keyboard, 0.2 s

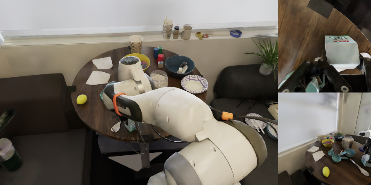R -37 833 646, 0 100 -1, -82 -1 -57, 52. Camera 897, 0 71 70, 100 0 0

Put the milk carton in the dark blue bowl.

> d17 r43 w28 q1 x39
